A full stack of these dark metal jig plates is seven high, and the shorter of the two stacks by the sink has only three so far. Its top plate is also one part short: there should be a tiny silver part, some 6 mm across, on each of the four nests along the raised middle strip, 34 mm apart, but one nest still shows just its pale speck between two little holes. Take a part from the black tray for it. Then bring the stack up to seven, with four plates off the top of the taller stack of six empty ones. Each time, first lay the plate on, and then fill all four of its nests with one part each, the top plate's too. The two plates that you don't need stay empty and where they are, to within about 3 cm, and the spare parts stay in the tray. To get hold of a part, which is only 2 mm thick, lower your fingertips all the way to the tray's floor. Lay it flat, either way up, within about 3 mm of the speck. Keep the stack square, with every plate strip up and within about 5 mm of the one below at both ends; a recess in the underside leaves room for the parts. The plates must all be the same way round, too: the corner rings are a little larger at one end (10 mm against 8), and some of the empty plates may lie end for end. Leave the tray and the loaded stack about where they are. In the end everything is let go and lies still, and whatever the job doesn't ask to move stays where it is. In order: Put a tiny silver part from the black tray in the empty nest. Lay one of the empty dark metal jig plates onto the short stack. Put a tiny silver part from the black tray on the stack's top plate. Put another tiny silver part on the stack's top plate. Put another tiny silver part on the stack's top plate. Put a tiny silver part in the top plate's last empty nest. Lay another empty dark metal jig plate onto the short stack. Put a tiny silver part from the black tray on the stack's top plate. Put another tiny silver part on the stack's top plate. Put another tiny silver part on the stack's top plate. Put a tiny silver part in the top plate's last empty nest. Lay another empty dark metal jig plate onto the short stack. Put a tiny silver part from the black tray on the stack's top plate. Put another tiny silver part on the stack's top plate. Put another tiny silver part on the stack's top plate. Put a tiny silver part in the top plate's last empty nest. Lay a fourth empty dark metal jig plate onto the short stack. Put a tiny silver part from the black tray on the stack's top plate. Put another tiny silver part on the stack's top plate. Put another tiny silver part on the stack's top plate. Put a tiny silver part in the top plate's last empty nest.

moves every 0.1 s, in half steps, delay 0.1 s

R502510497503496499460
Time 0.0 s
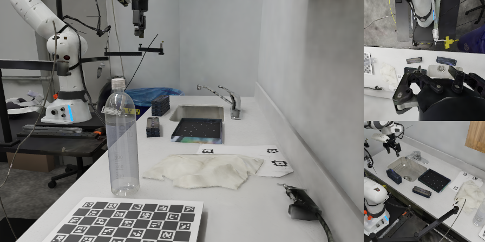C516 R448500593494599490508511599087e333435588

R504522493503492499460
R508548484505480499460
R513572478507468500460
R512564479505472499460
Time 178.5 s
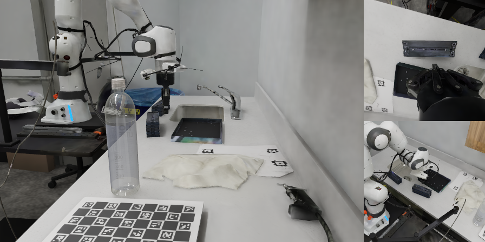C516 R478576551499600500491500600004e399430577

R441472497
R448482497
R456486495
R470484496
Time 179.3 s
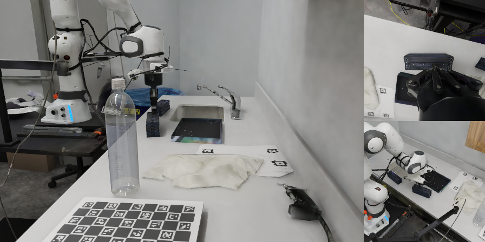C516 R467577551498600501492499600004e391428576

R499490497
R500488496
R502488497
R502488497
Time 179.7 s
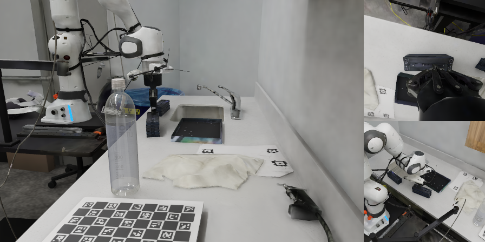C516 R466577551499600500492499600004e391428576

R502490497
R503490499
R502490501
R502492504
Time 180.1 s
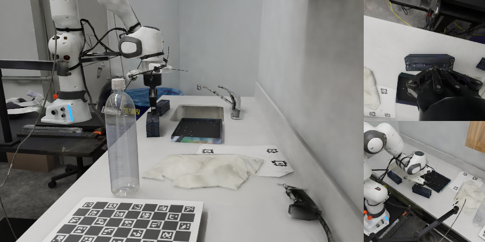C516 R466577550499600500492500600004e391427575

R501494505
R499498506
R497502505
R493504503
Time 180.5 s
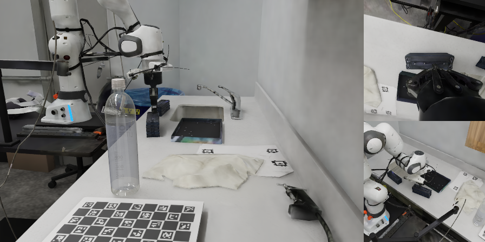C516 R467576550500600500493500600004e390427575

R495504501
R496504500
R497504501
R500506500
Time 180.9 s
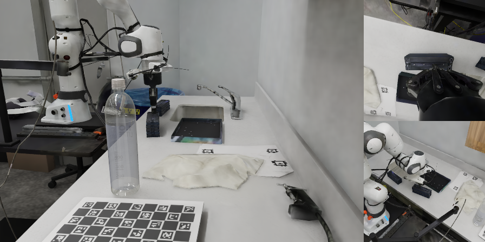C516 R467576550500600500493500600004e390427575

R500506500
R500506500
R500506500
R503506499
R503506499
R503506499
R503506499
R503506499
R503506499
R505504499
R505502499
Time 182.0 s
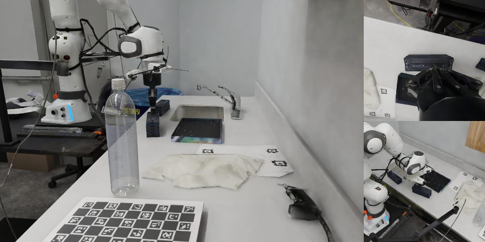C516 R466577551499600500493500600004e390427576

R507500500
R508500498
R507500500
R505500499
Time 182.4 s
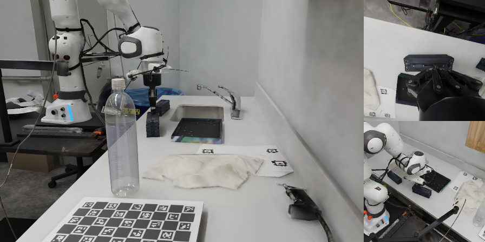C516 R466577551499600500493500600004e391427576

hold
hold
hold
hold
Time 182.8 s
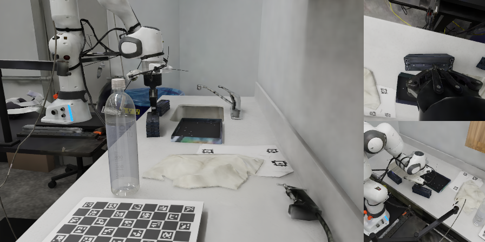C516 R467577550500600500493500600004e391428576

hold
R500500500500500500514
R500500500500500500513
R500500500500500500513
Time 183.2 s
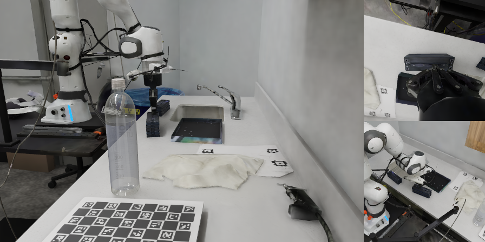C516 R467577550500600500493500600005e391428576

hold
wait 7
R499486502
R499472502
R499464521500488500540
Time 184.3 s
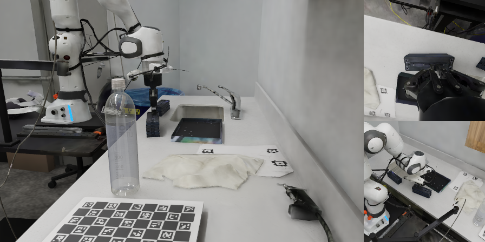C516 R467577551500600500493500600017e391427576

R496456537500476500540
R491460565499462502540
R487466583501456503540
R482476578501462503538
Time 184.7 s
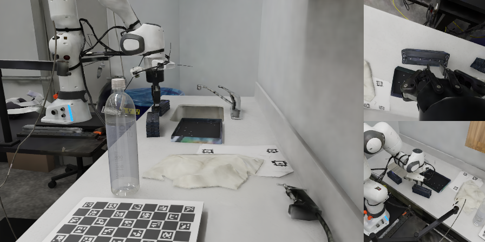C516 R470573556501600500482500598043e388427576

R478486583501462503529
R476492586498460503520
R476494574498466503511
R478496580499462502500
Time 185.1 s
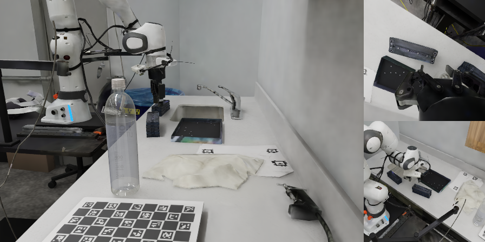C516 R470573569501600501463500593075e386426578

R479496581499458502500
R483496564499464502500
R485496572500462500500
R486498578500458500500
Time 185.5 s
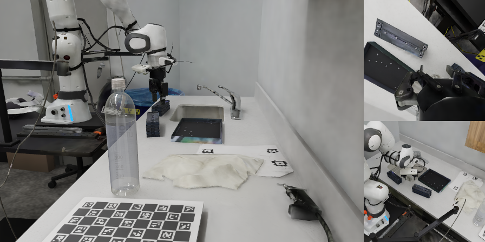C516 R470573579500600500448500586076e386426580

R484498565500464500500
R486502573500464500500
R489504577500460500500
R490504564500466500500
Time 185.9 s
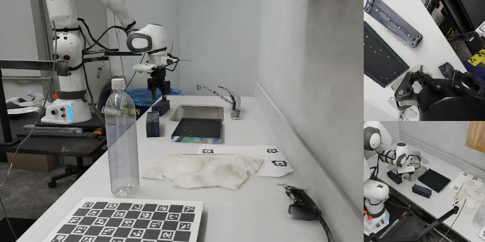C516 R469573591500600500431500572076e387426582

R494508573500464500500
R498508578500460500500
R500508566500466500500
R503508572500464500500
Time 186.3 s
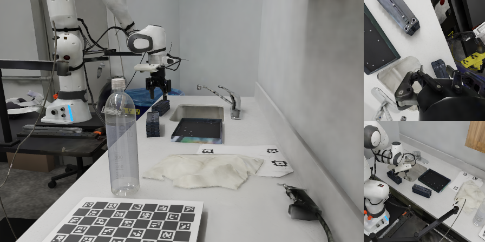C516 R468574603500600500418500558076e388427585

R505508573500462500500
R506508564500468500500
R507508562500470500500
R507508555500472500500
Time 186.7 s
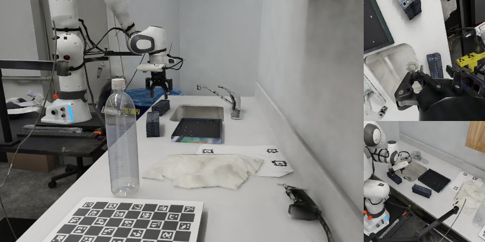C516 R468575613500600500409500542076e390427588

R506506548500476500500
R506504541500478500500
R505504534500482500500
R504502524500488500500
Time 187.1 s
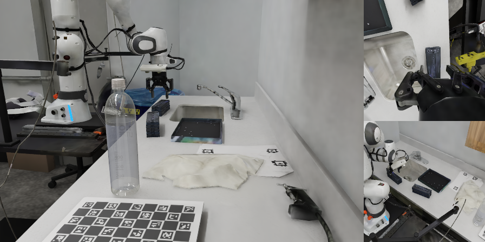C516 R469576620500600500405500532076e392428590

R502502520500490500500
R502500520500490500500
R502500520500490500500
R501500522500490500500
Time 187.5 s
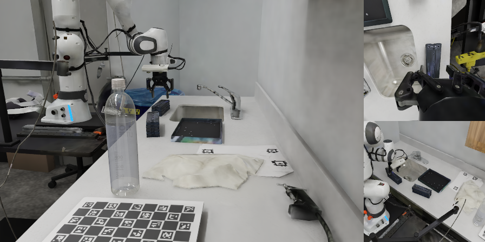C516 R469576623500600500403500526076e393428591

R500500519500492500500
R502500513
R500500507
hold
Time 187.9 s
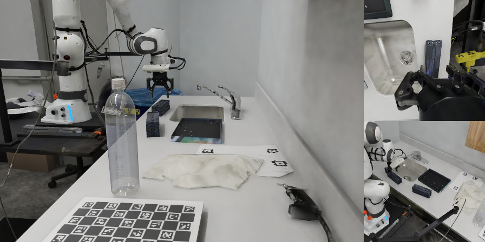C516 R469576626500600500402500521076e394429592

hold
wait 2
R502510501
R503522499500502500500
R502536497
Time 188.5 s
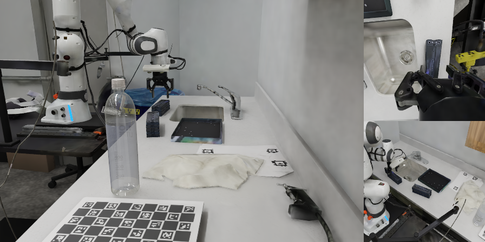C516 R469577626500600500402500521076e395429592

R502546497
R502544497
R502538497
R504522498
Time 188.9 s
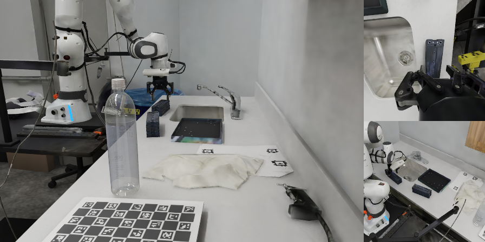C516 R469582626500600500402500522076e399430594

R505510499
R505502499
R504498498
R502498497500500500460
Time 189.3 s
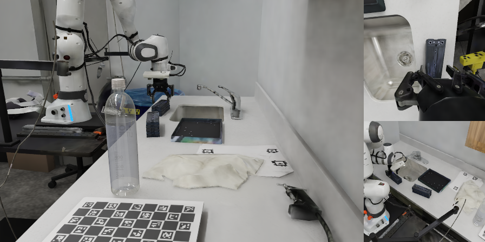C516 R469585626500600500402500522076e401432595

R502500497500500500460
R502500497500500500460
R502500497500500500460
R500500496500500500460
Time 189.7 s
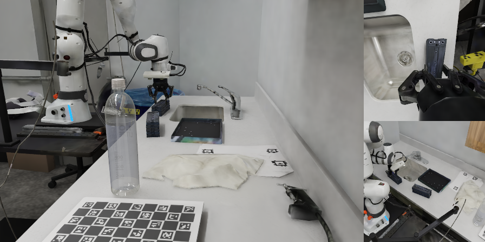C516 R469584626500600500402500522054e401432595

R500500496500500500460
R500500496500500500460
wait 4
R499488497
R499476497
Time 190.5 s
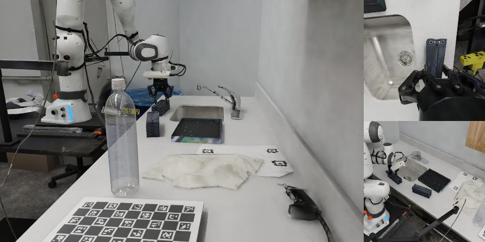C516 R470584626500600500402500522054e401431595

R500450484500498500490
R503424472500494500490
R502424445499492502490
R503432425499492502490
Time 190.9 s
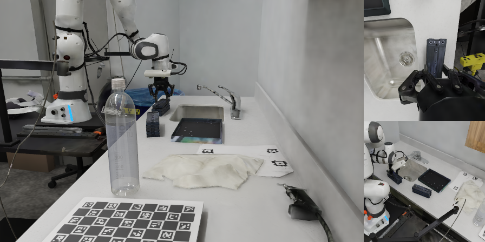C516 R471581624500600500402500520054e399431594

R499450408499490502490
R490466431499492502490
R487476432499492502490
R489478433499490502490
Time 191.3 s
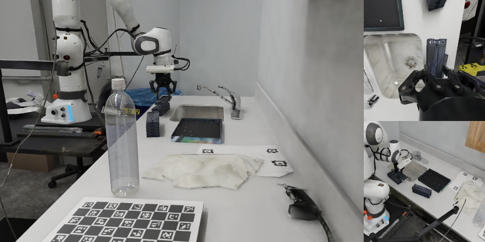C516 R474576611500600500401500516054e395428589

R492478420499490502490
R492478439499492502490
R492476435499492502490
R493476433499490502490
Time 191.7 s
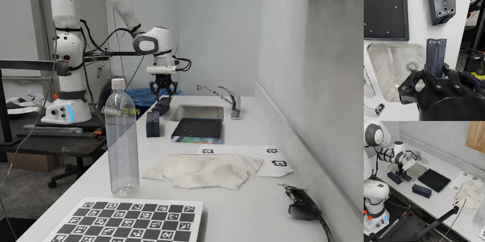C516 R475576600500600500401500513054e394428586

R494474420500488500490
R492476439500490500490
R491476437499490502490
R492476435501488503490
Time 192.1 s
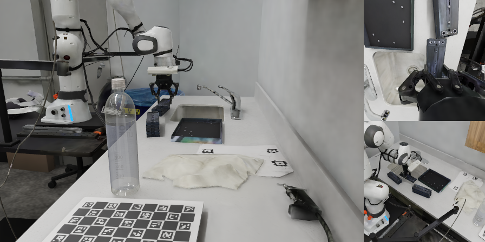C516 R476575589501600500400501508054e394428584

R497476424501488503490
R497476442501490503490
R501476440501492503490
R505476438501490503490
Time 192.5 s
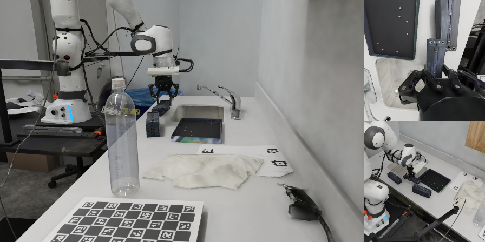C516 R476575578500600500400500504054e393428582

R509476431502488501490
R508478444502492501490
R507480450501492503490
R507482462501494503490
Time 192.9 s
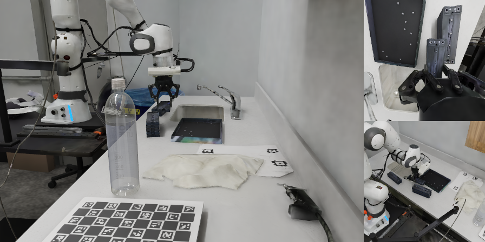C516 R477574566501600500400501498054e393428579

R508484467501494503490
R509486470501494503490
R508488475501496503490
R508490479502496504490
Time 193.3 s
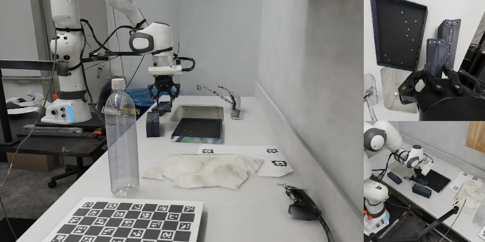C516 R478573560502600500400502495054e393428578

R506490490
R505490491
R505490491
R506490490500498504490
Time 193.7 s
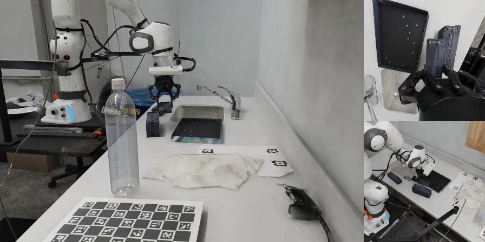C516 R478572557502600500400502494054e394428578

R507490488
R507490492
R505492496
R503492499
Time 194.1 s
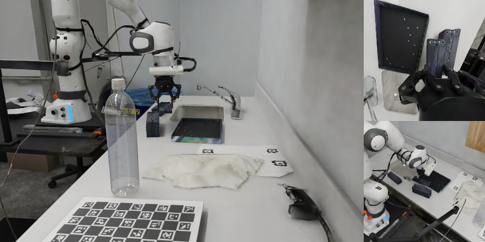C516 R479572555501600500400501493054e394428577

R502492504
R502490504
R502490504
R502490504
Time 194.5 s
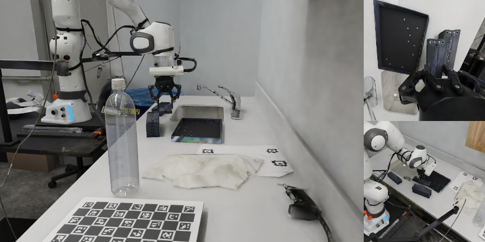C516 R479572555501600500400501493054e395428577

R502492504
R501496503
R500498504
R498498503
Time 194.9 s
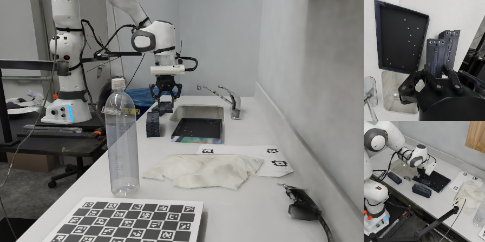C516 R479571555500600500400500493054e395428577

R498498503
hold
hold
hold
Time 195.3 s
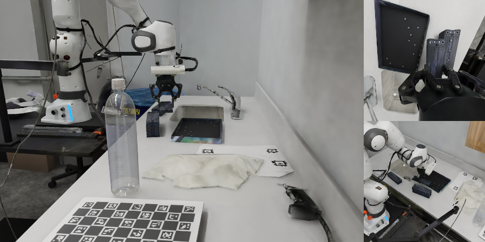C516 R479571555499600500400499492054e395428577

hold
R487500495
R475500487
R453504474
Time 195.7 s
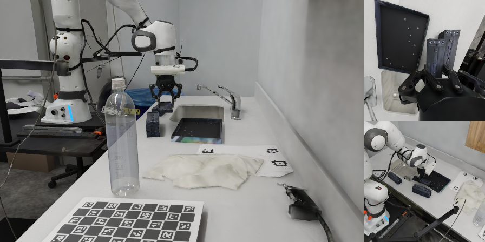C516 R479571555499600499400499493054e394428577

R439504466
R439504466
R444506469
R453508477503496495490
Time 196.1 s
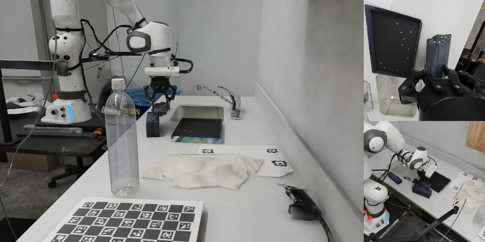C516 R473572551497600499400497494054e392428576

R463510480501496494490
R473510484501496494490
R482514487500496493490
R489516491500496493490
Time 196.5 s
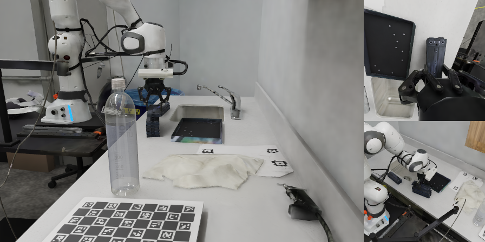C516 R467574548496600500400496495054e389427575

R493520491500496493490
R495520492500496493490
R498518492500496493490
R501518491501496494490
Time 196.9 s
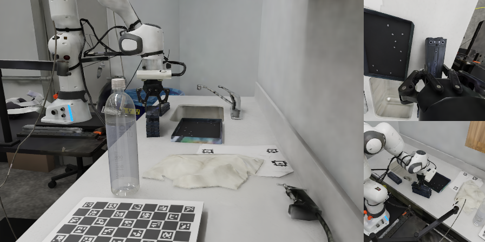C516 R466575548497600500400497494054e389427575

R501516491501498494490
R502516492
R502516492
R502518492
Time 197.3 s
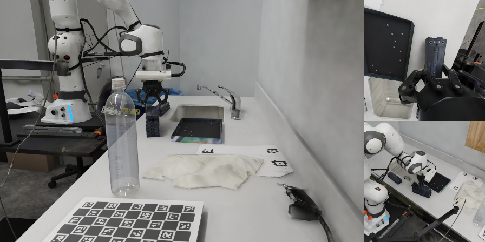C516 R466575548497600500400497493054e390427575

R502518492
R502518492
R502516492
R502516492
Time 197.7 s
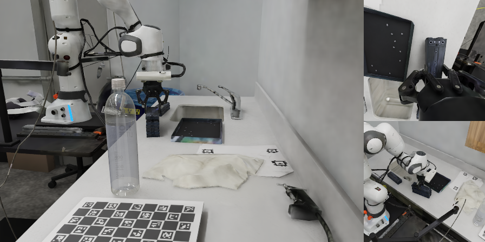C516 R466576548498600500400498493054e390427575

R502514492
R502514492
R501514494
R499510497
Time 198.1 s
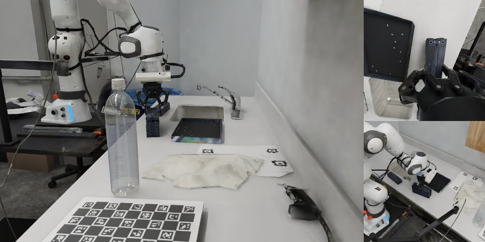C516 R466577547499600500400499493054e391428575

R502504501
hold
hold
hold
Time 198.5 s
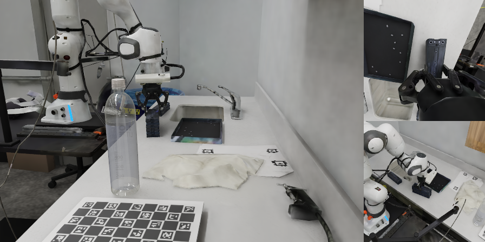C516 R466578547500600500400500493054e392428575

hold
hold
hold
hold
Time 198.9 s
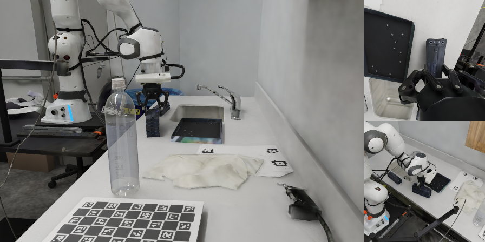C516 R466578547500600500400500493054e392428575

hold
hold
R500500500500500500516
R500500500500500500516
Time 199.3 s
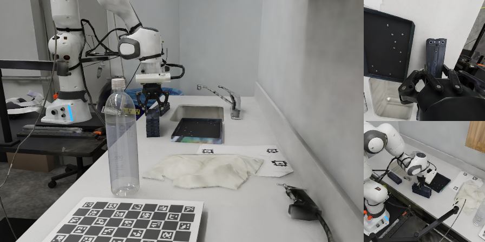C516 R466578547500600500400500493054e392428575

R500500500500500500516
R498500499499500502511
hold
hold
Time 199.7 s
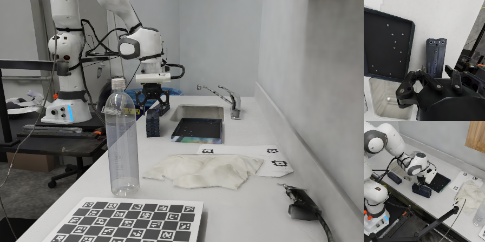C516 R466578547500600500400500493070e392428575

hold
hold
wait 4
R498486499
R497474501
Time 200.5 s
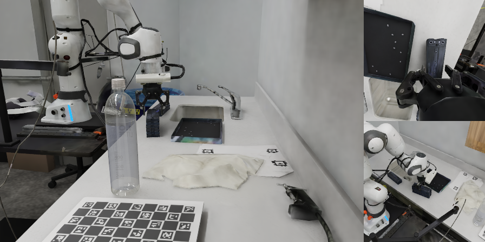C516 R466578547500600500400500493070e392428575

R503450499
R507426500
R522432495503516499460
R534446490502532497460
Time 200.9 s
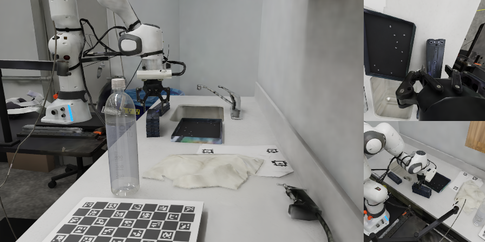C516 R467573547499600499400499493068e389427575

R552474482501544498460
R568498476502550501460
R584518473502552504469
R595534473502552504479
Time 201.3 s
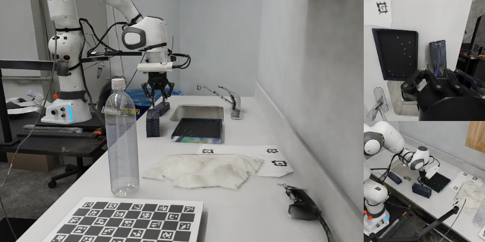C516 R474568545502600499401502514033e388427575

R579536482502538504489
R581542486502538504500
R587542487505544503500
R595544485503548502500
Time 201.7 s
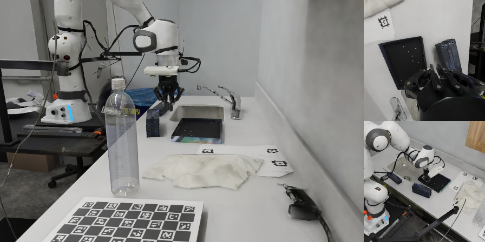C516 R484571541501600498406501535017e401431576

R602550482503550502500
R584546488503538502500
R576552490505542503500
R570554493506544501500
